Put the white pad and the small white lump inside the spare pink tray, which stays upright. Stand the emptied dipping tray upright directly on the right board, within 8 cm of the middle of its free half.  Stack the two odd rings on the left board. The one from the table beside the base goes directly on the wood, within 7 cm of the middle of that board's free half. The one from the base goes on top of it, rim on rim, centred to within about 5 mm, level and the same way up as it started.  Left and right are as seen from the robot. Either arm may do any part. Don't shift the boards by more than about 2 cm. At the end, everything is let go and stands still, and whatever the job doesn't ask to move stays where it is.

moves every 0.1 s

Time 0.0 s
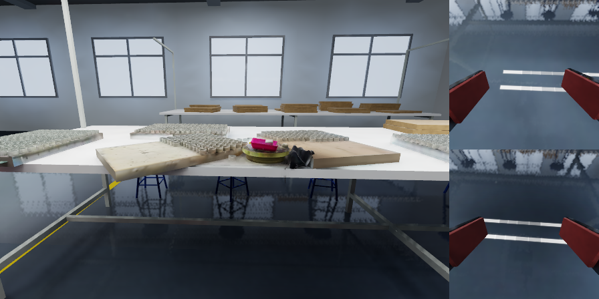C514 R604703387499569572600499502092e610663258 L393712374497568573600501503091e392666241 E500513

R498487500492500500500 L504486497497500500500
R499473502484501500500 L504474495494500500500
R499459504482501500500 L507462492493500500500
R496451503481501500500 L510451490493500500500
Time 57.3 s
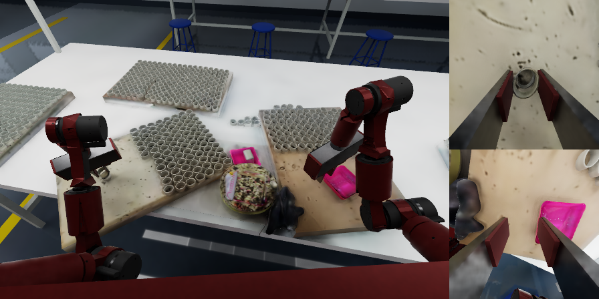C548 R576638345512599507586486549035e598629308 L394650358482594530585499553028e423637285 E497548

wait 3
L499501501e499500500
L498504502e499501499
L499505502e499501498
L500503501e499501499
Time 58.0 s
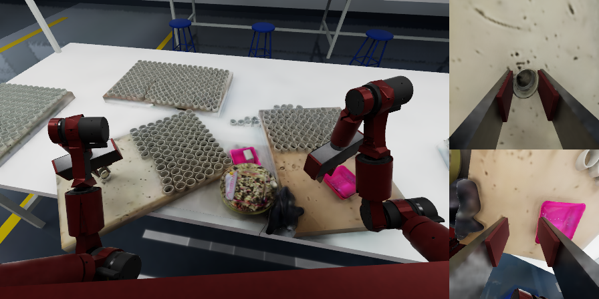C548 R576638345512599507586486549035e598629308 L394651359482594530585499553028e423637284 E497548

hold
hold
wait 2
L499501501
L499502501
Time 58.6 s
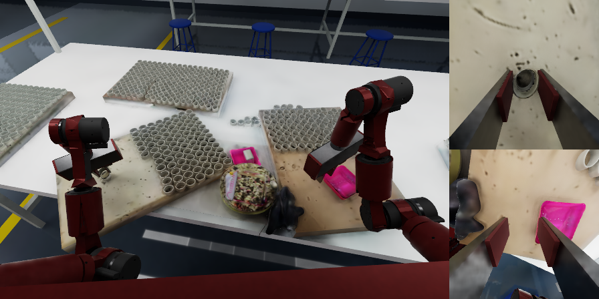C548 R576638345512599507586486549035e598629308 L394651359482594530585499553028e423637284 E497548

L499502500
L499502500
L500501500500500500514
L500500500500500500514
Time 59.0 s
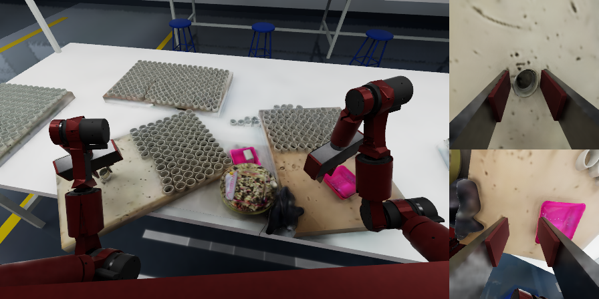C548 R576638345512599507586486549035e598629308 L393652359482594530585499553039e423638284 E497548

hold
hold
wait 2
L500493500
L500486500
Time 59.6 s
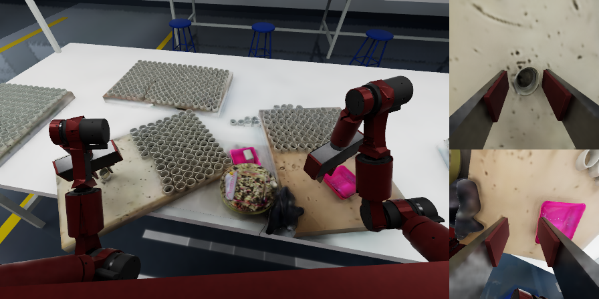C548 R576638345512599507586486549035e598629308 L394652359482594529585500553041e423637285 E497548

L498474498
L497465496
L494462490
L490462485
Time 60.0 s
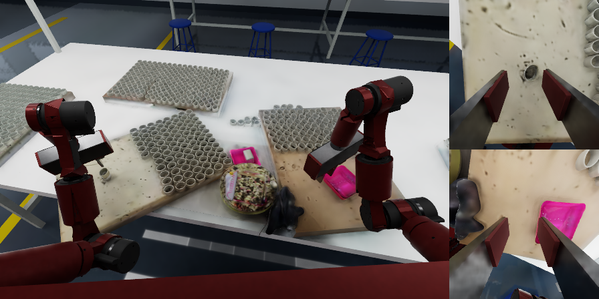C548 R576638345512599507586486549035e598629308 L391638355482594529585499553041e422632291 E497548

L494478491
L498494499
hold
hold
R479505504499499502500e485500499
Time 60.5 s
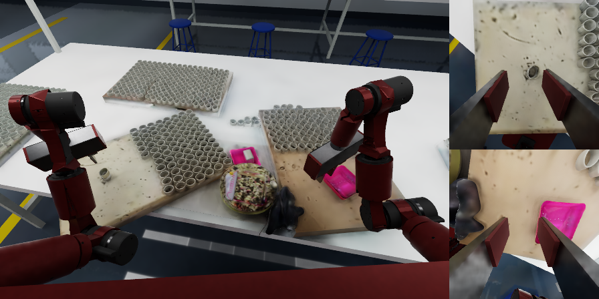C548 R576638345512599507586486549035e598629308 L390633354482594530585499553041e420630294 E497548

R431518511496496507500e453501496
R396527509495494510500e432500491
R410521501495494508500e443499489
R461508499498497504500e475498495
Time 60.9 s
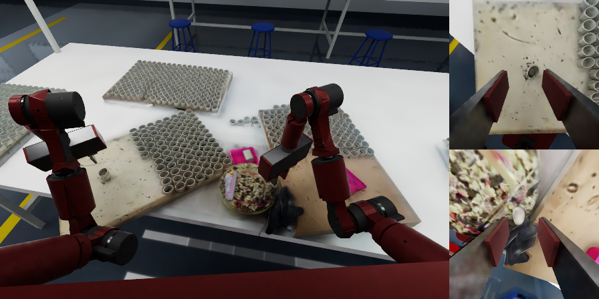C548 R541648348501600500582499557035e576629305 L390633354482594530585499553041e420630294 E497548

R492500500
hold
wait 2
R500504500500499500500
R499509500500497500500
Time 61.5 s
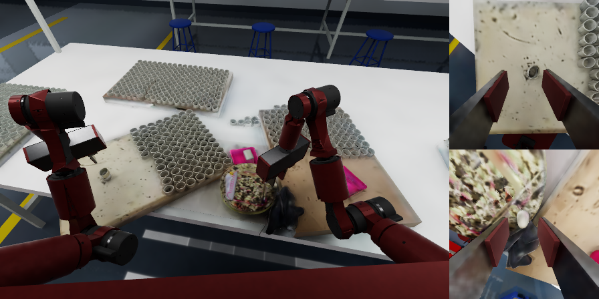C548 R540649348500600500582500557035e575629305 L390633354482594530585499553041e420630294 E497548

R500510501
R500510501500498500500
R500510500
R500510500
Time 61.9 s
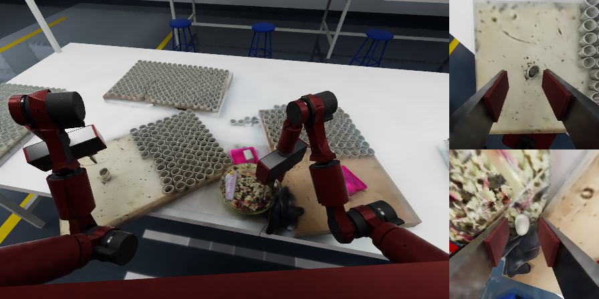C548 R540653348500600501581500559035e576631303 L390633354482594530585499553041e420630294 E497548

R500507500
R500504500
R500502500500500499474
R500500500500500499474
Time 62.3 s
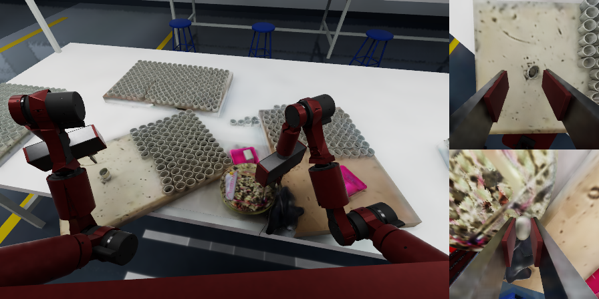C548 R540655348501600500581499559017e577632302 L390633354482594530585499553041e420630294 E497548

R500499500500500500493
R500500500500500500493
R500500500500500500493
R500492500500501501490
R500484500501502501490
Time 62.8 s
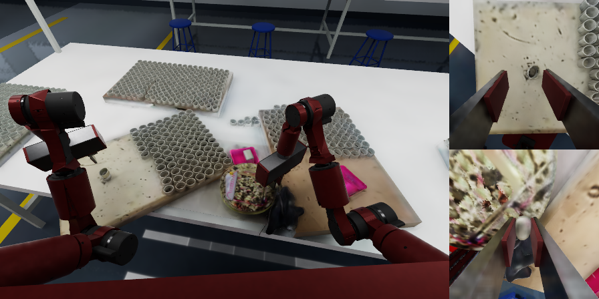C548 R541654348500600500581500558017e576632302 L390633354482594530585499553041e420630294 E497548

R495474505504508502490
R490467511506515504490
R493480507504509503490
R498495502
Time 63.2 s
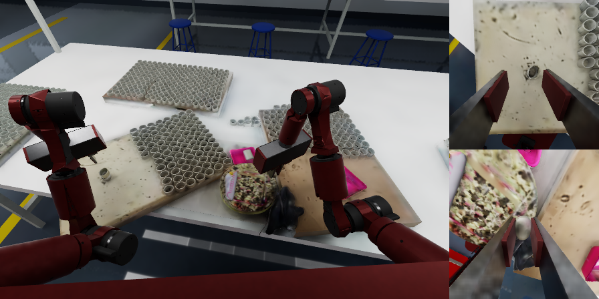C548 R538644351497600507589500546017e573628305 L390633354482594530585499553041e420630294 E497548

hold
hold
R496501505500501501490e497499500
R487503518501505502490e490495501
R476507533503509503490e483490502
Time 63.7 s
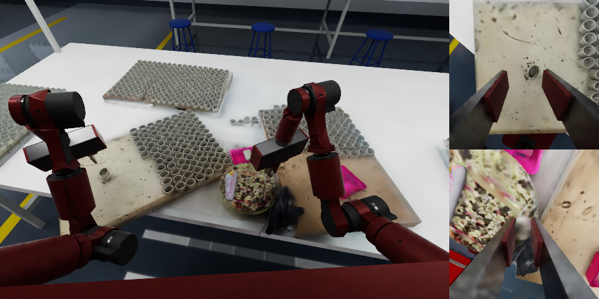C548 R535646356496600508591501542017e570627305 L390633354482594530585499553041e420630294 E497548

R467510542504511504490e477487502
R463514545504512504490e473485501
R463516541504511504490e473484500
R465516534505509503490e476486499
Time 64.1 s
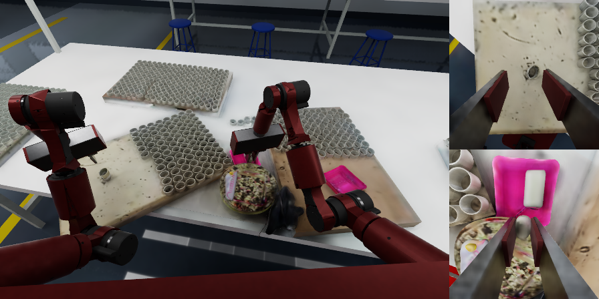C548 R520652375492598516597504525017e560621306 L390633354482594530585499553041e420630294 E497548

R472515524503506501490e481488499
R482509512502503500490e488492500
R493502504e495497499
hold
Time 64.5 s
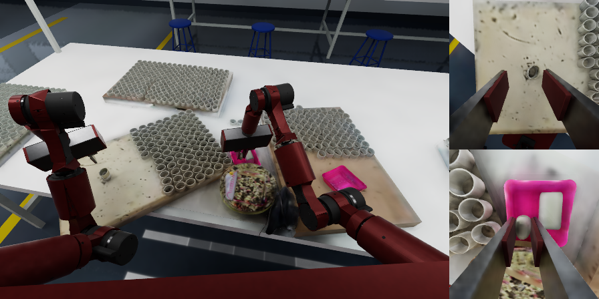C548 R514655380492598519598504521017e555618306 L390633354482594530585499553041e420630294 E497548

hold
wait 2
R500505499
R501509499
R501510499499500500490
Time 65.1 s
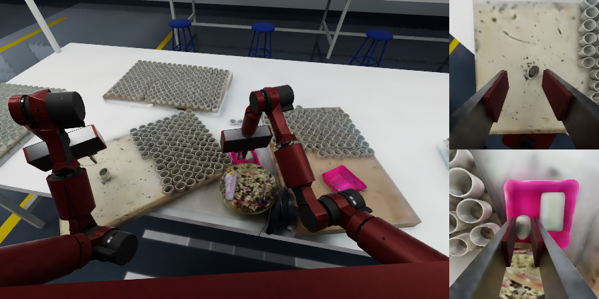C548 R514656380492598519598504521017e555619305 L390633354482594530585499553041e420630294 E497548

R500511499
R500511500
R501512500
R500512500
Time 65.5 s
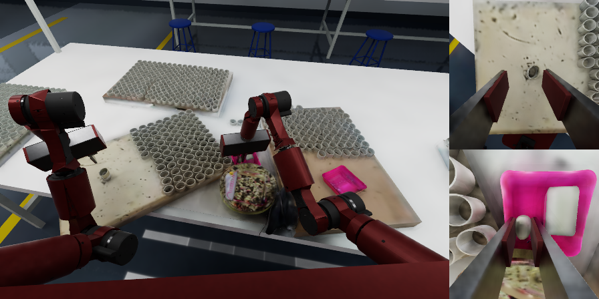C548 R513661380492598519598504521017e555620304 L390633354482594530585499553041e420630294 E497548

R500511500
R500507500
R500504500
R500502500500500500514
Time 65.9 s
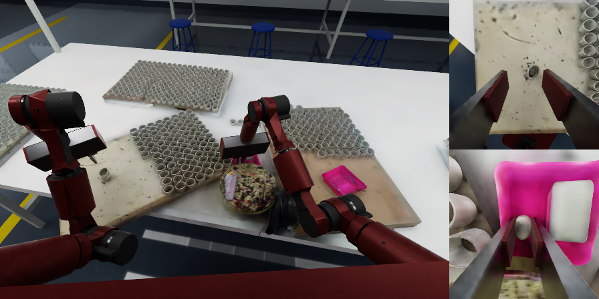C548 R513664380492598519598504521021e555621303 L390633354482594530585499553041e420630294 E497548

R500501499500500500508e496500496
Re496500497
hold
hold
